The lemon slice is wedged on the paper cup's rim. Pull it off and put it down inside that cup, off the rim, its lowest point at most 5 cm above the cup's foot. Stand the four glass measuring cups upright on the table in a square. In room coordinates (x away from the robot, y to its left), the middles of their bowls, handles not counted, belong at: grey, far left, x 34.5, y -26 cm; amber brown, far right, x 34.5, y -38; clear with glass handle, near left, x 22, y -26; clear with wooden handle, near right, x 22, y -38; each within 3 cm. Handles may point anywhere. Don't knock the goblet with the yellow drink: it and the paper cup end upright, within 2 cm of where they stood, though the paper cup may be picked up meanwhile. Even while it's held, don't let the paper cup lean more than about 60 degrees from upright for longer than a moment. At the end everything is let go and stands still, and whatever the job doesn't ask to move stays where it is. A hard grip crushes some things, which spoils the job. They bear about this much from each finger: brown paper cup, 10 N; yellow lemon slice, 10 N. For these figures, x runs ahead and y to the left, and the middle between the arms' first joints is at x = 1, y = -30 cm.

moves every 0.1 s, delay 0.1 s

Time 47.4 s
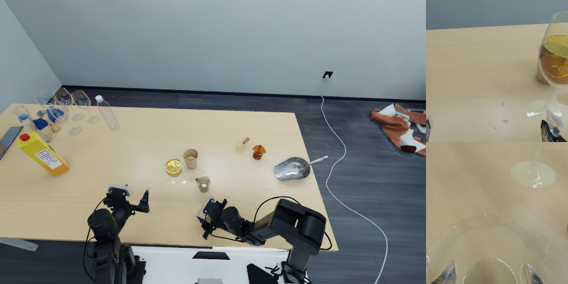C551 R492707323423542547552499585051 L432675334521520596598498479086

R503505504
R503503503500503500537
R504503503500503500537
R505504502500503499526
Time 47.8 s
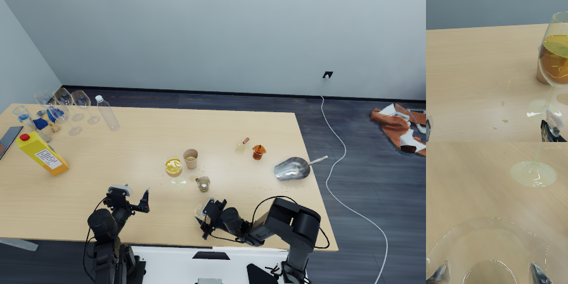C551 R492708323422541548552499585071 L432675334521520596598498479086

R506505502499503498507
R511499497
R516494493
R521483490
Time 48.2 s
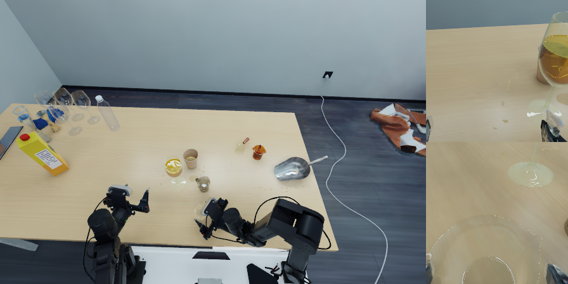C551 R494706323423541549553499585087 L432675334521520596598498479086

R524476488
R520472491
R516474493498502497500
R510489497498502496500
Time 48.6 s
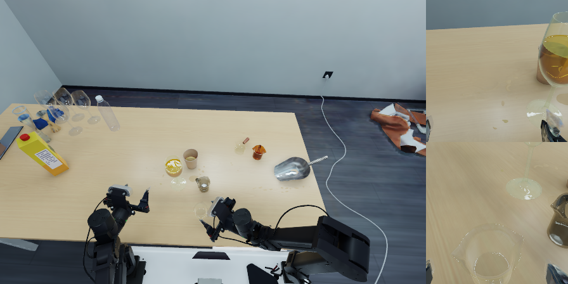C551 R500693319422539549553499585087 L432675334521520596598498479086

R506502499498502496500
R504508501498502497500
R503504502
R502503502
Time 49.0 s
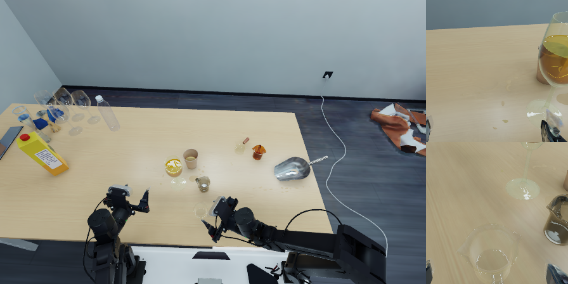C551 R501691318423541549553499585087 L432675334521520596598498479086

R502503502
R502503502
R502503501
R501502500
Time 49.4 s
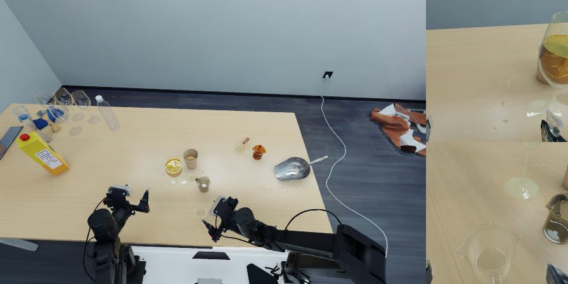C551 R501692318423541549554499584087 L432675334521520596598498479086

hold
hold
hold
R511500511500502499500
R522500521500504499500
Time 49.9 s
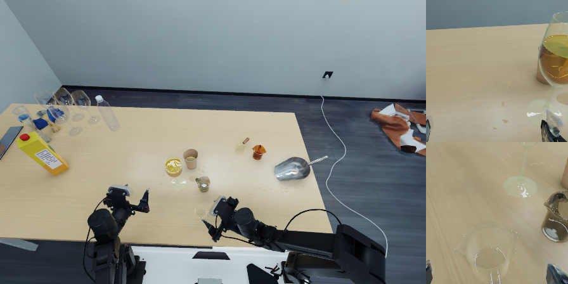C551 R502692319424542550555499584087 L432675334521520596598498479086

R517501515
R516501514499501499500
R520500519499502499500
R526500524500504498500
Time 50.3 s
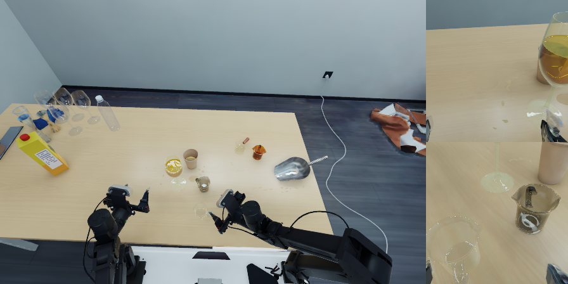C551 R510692327428543555560500580087 L432675334521520596598498479086

R516499514
R515499515500501499500
R519498520500502499500
R525498525500504499500
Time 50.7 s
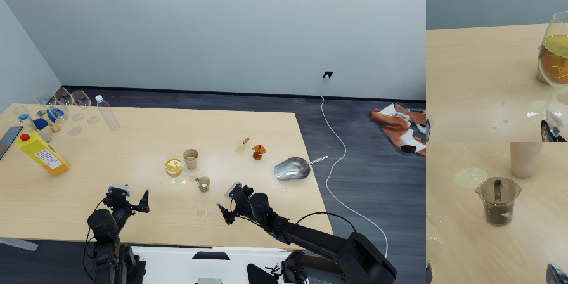C551 R519692334432544559565499576087 L432675334521520596598498479086

R515499515
R515499515499501499500
R520499519499502499500
R526499525500503499500
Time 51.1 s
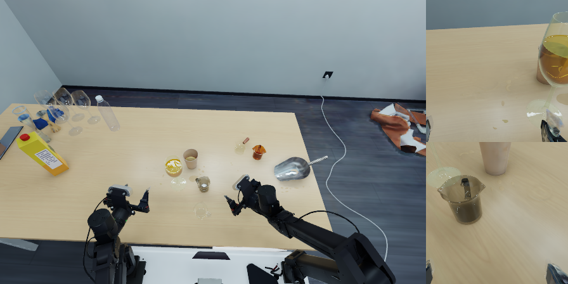C551 R528692342437546563570500571087 L432675334521520596598498479086

R516499515
R515498515500501499500
R519498519500502499500
R525499525500504499500
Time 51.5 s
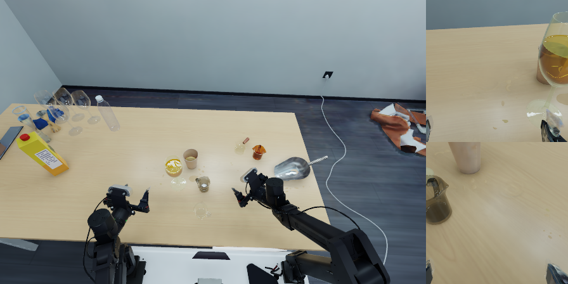C551 R536692350441547566574499567087 L432675334521520596598498479086

R516499516
R516498515500500500500
R520498519499501500500
R525499524499503499500
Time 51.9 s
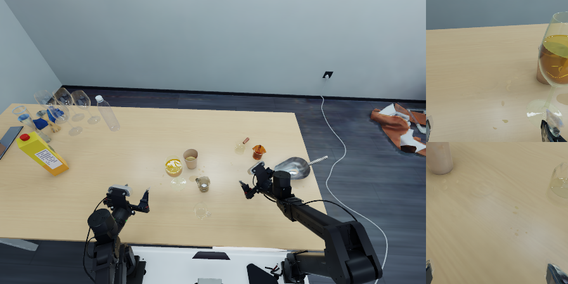C551 R545692358445548569578499563087 L432675334521520596598498479086

R516499515
R516500514500501500500
R520500519499502500500
R526500524499503500500
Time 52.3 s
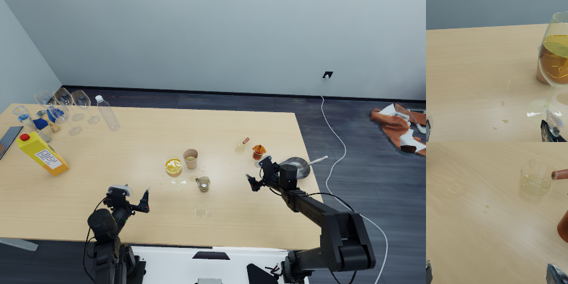C551 R554693366450549571581499558087 L432675334521520596598498479086

R516499516
R516501514500501500500
R518501517500501500500
R521501520500502500500
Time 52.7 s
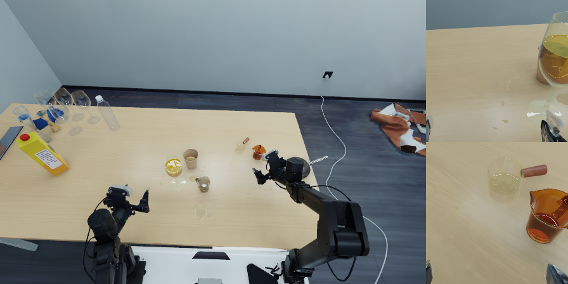C551 R563693374454550573585500553087 L432675334521520596598498479086

R517500516500501500500
R507500508
R505500506499499500500
R506500507
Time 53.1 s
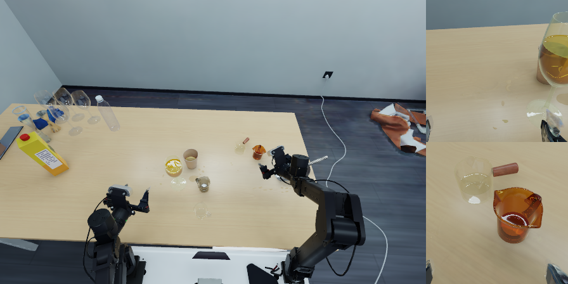C551 R570694379457551575587499550087 L432675334521520596598498479086

R507500507500499501500
R506501506
R503500505500499501500
R503498505
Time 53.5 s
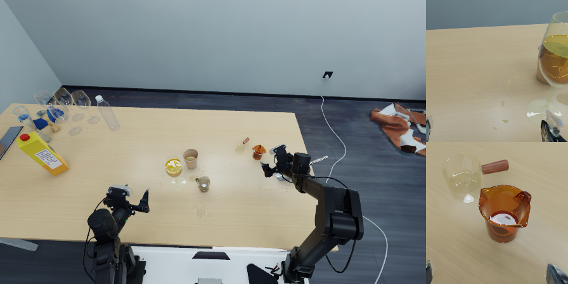C551 R573695382458552575587500549087 L432675334521520596598498479086

R503498505
R503499504500499500500
R502500503
hold
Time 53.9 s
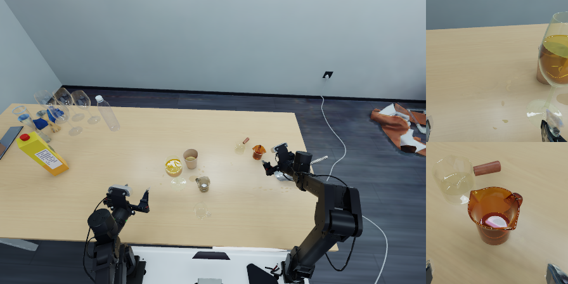C551 R575695384459552575588500548087 L432675334521520596598498479086

hold
R497498500
R497498500
R498498500
